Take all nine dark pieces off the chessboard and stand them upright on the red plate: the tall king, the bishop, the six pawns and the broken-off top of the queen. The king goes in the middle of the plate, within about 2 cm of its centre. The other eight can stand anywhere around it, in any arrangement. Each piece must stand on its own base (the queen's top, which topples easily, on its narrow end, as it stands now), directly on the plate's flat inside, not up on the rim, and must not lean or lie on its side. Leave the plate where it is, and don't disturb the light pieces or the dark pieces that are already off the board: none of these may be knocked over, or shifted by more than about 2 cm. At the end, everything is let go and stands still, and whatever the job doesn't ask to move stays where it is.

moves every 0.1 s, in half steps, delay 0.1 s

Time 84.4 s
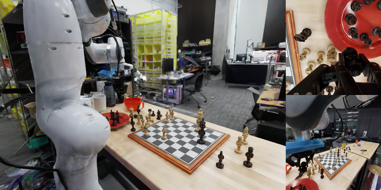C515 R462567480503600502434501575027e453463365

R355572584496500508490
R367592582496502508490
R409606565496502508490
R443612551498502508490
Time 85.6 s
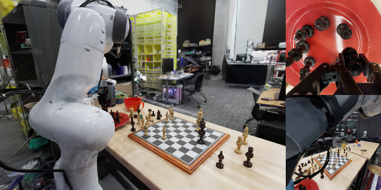C515 R436591492501600500434501575027e462474388

R498500510
R500502508
R500504504
hold
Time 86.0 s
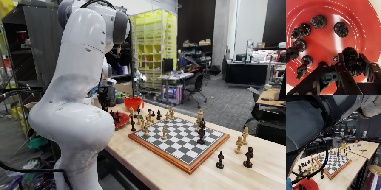C515 R435591494500600501435500576027e462475389

hold
R502498496
R502496496
R500496496
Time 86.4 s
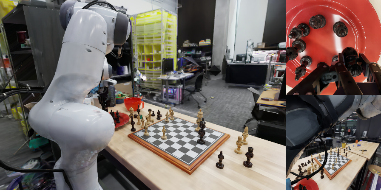C515 R435591494500600500435500576027e463475389

R500498496
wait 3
R500512500
R498526502498500496490
R498540502
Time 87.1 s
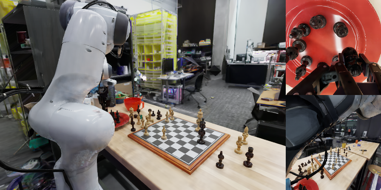C515 R435592494501600499434501575027e463475390

R496550502
R496546504
R496538508
R496524512
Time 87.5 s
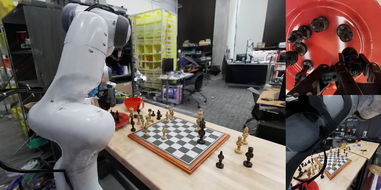C515 R436598493503600497434505575027e463477392

R494514514
R492508516
R492506516506500504490
R494508512
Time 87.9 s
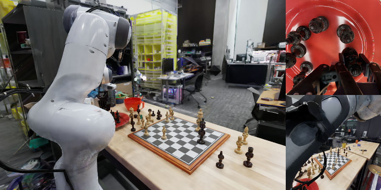C515 R435599494502600498434503575027e463478393

R496510506
R500510502500500500532
R500508500500500500532
R500504500500500500532
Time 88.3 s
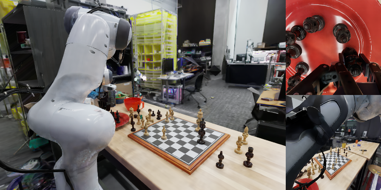C515 R435600494502600499434502575034e463478394

R500500500500500500524
R500498500500500500516
R500498500500500500508
R500476494498500500500
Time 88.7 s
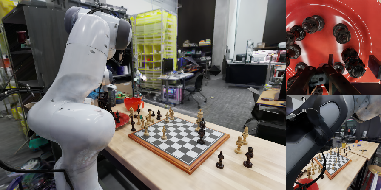C515 R435600494502600499434502575059e463479394

R502454488496500500500
R514404480
R524358468
R563344441496498500490
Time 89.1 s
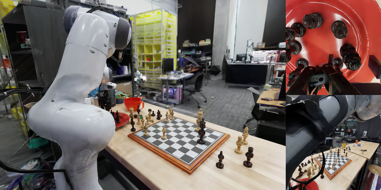C515 R436595496502600499435502576059e463477392

R599352416496498500490
R632388390496496500492
R650422370
R656452360
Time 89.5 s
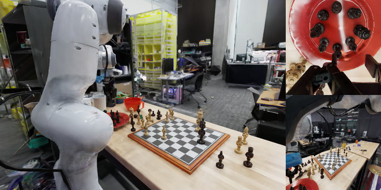C515 R453573489501600500435501576049e459468376

R656466356
R652476356
R648480358
R644486360498498502500
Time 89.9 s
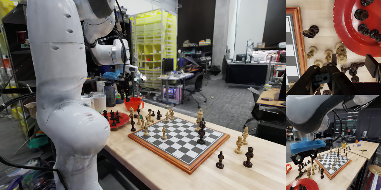C515 R475569475502600499435502576049e455463364

R642490364
R642494368500496504500
R640498372502496506500
R638500376502496506500
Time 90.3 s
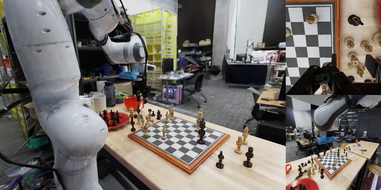C515 R500567457503600498436504577049e452461356

R638502382504496506500
R636502386504496506500
R636502390504496504500
R638502394504496504500
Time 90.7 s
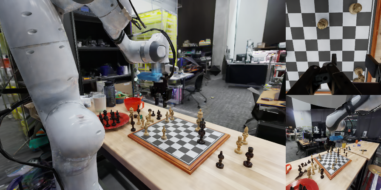C515 R524567440501600498436502577049e454461352

R640504398504494504500
R643504404502494502500
R647506410502494502500
R631506424500494502500
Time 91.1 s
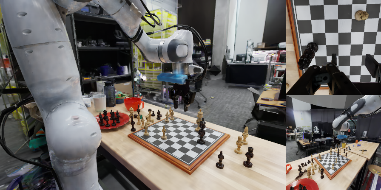C515 R546566423501600500436501577049e458461352

R615508436500494502500
R583508457500494502500
R558506473500492502500
R530502488500492502500
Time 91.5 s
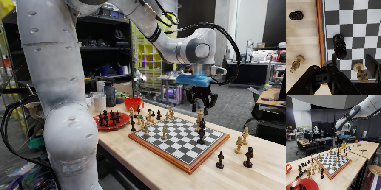C515 R564567413501600500437500577049e466462353

R514500494498494502500
R504500496498494502500
R500500496498494502500
R498500496500494504500
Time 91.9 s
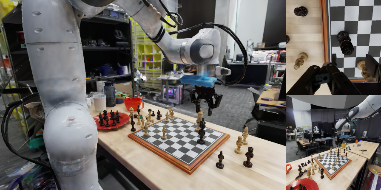C515 R566567413501600500436501577049e468463354

R498500496500496504500
R498500496
R496500496
R496500498
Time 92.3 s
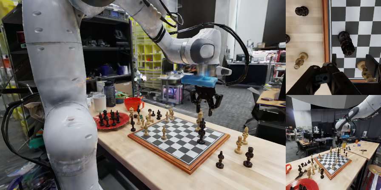C515 R566567412501600500435501576049e468463354

R496500500
R496500502
R496500504
R498500504
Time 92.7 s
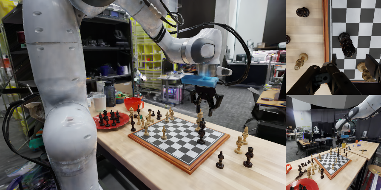C515 R566567412500600499434500575049e468463354

hold
hold
hold
hold
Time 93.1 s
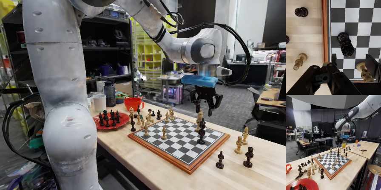C515 R565567412500600500435500576049e468463354

hold
R502514502
R504528504500498498500
R504552504
R506570506
R504578504
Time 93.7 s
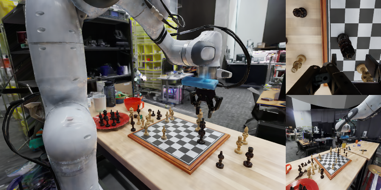C515 R565572413498600500434499575049e470463355

R502578502
R502564502
R500550502
R500534500502500494500
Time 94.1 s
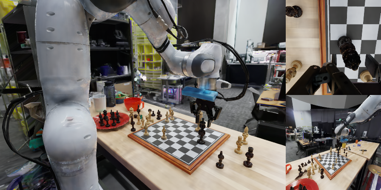C515 R566582413498600500434499575049e474465357

R500524500502500494500
R500514500502500494500
R498508498
R498504498
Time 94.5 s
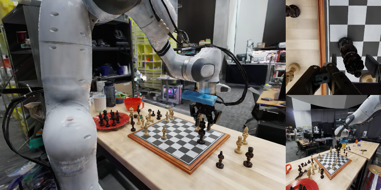C515 R566585413497600500434499576049e476465358

R498504498
R498504498500500494460
R498506498500500494460
R498504498500500496460
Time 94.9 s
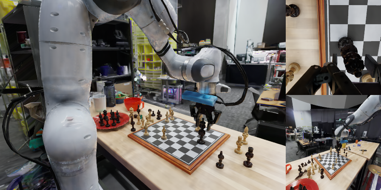C515 R566585413498600500434499576038e476465358

R496502498500500496462
R498498498500500496471
R498498498498500498473
R494472496498500500473
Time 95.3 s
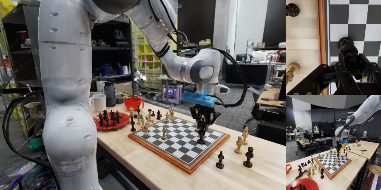C515 R566586413500600501434499576027e475465358

R492444496496500502473
R466398511
R442360527
R405354553498502500490
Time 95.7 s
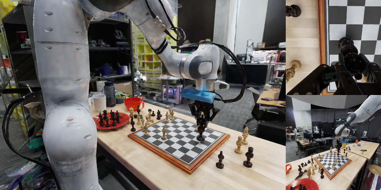C515 R564579414500600501434499575027e471464356

R375364572
R347394582
R331424585
R325450585498504506490
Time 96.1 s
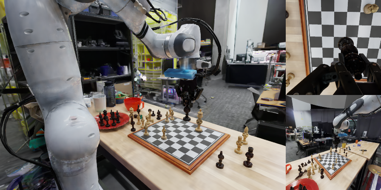C515 R547560426502600500433501574027e458461351

R323464585500504506490
R325472585500504506490
R325476585500504506490
R325482587500504506490
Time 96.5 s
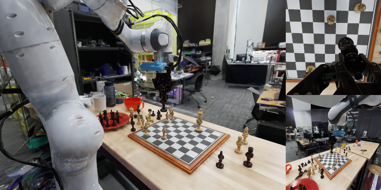C515 R518554442503600500433502574027e447460348

R325486589500506508490
R327488589498506508490
R327490591498506508490
R329488595498504508490
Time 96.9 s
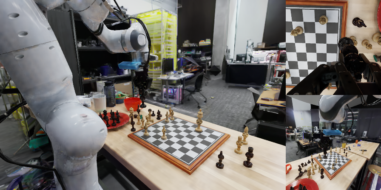C515 R496554454503600501433502574027e443461348

R330488601498504508490
R330490607498504510490
R330492613496504510490
R338504612496504510490
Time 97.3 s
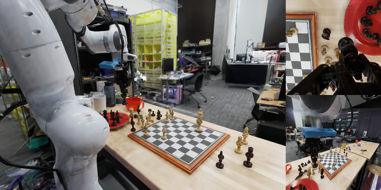C515 R469553467504600502433501574027e442461351

R344516612494504508490
R389570588494504508490
R429620567494504510490
R471642546494504510490
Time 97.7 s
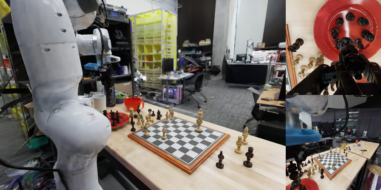C515 R445560480504600502433501574027e449463362

R490644532496504508490
R496610522496504506490
R496576518498504504490
R496536516
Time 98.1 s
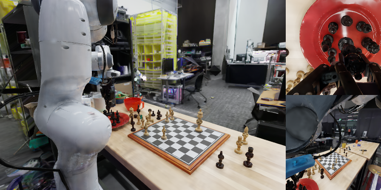C515 R444579482501600500433500575027e456465372

R498512514
R500500512
R502498512
R502498510
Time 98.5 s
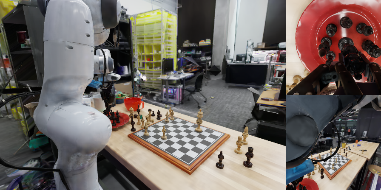C515 R444581482500600500433500575027e457466374

R504498510
R502498510
R502498510
R500498508
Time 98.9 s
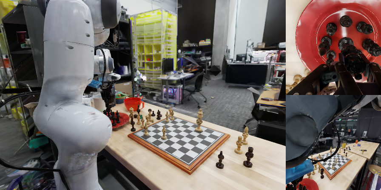C515 R444581483501600500434500575027e457466374

R498500506
hold
hold
hold
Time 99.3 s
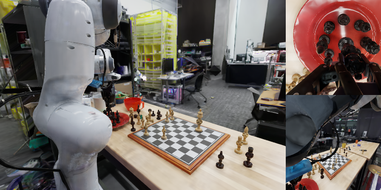C515 R444581484500600501435499576027e458467375

R500500496
R502498494
R502498494
R502498496
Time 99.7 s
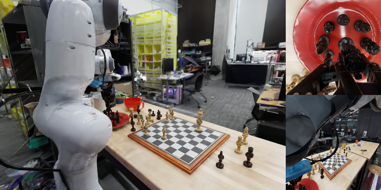C515 R444581484500600500435500576027e458467375

hold
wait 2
R502512504
R502528508504500500490
R500542508
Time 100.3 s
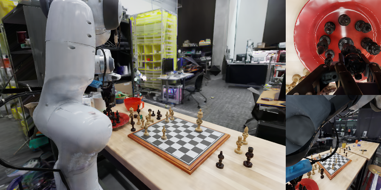C515 R445582484501600500434501576027e459467376

R498552508
R496548508
R496540506
R496528506
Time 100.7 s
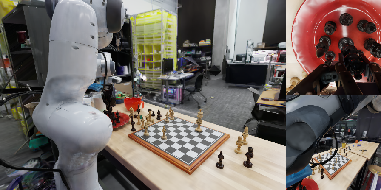C515 R445586484501600499435501576027e460468378

R496518506
R496512506506500502522
R496510506506500502522
R496510504506500502522
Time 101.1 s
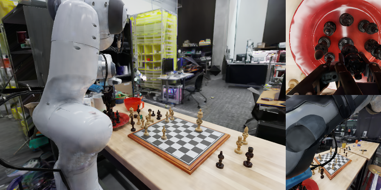C515 R445588485500600500435500576033e461469379

R496510502504500500515
R498492492500500500507
R500470486496500500500
R502424488
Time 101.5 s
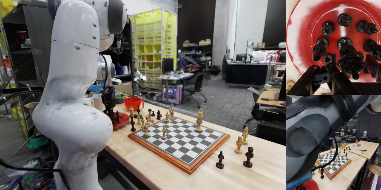C515 R445589485500600501434499575049e460469379

R502380488
R500344490496498500534
R498328490498496502534
R496346486496496502532
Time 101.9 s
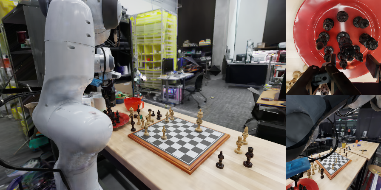C515 R445573486501600502436500577060e456466373

R496370484496496504523
R494408484494496504515
R494438484494496506507
R494464486494496506500
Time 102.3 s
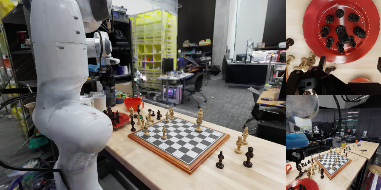C515 R445557486503600503436500577083e452464367

R494480486494494508500
R494486486494494508500
R494486486494494506500
R494486486494496506500
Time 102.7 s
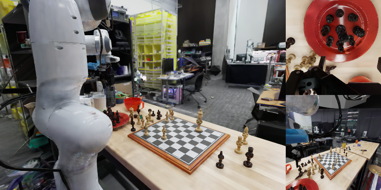C515 R446556486503600503436500577083e452463366

R492486486494496506500
R494488490494496506500
R496490494
R498494498
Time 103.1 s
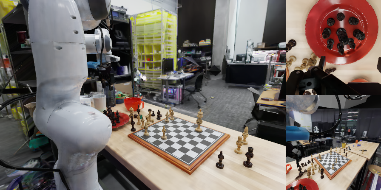C515 R445554484500600500434500576083e452463366

hold
hold
hold
hold
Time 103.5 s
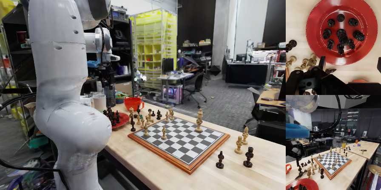C515 R444554484500600500434500575083e452463366

hold
hold
hold
hold
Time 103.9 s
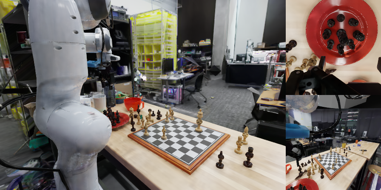C515 R444554484500600500434500575083e452463366

hold
hold
hold
hold
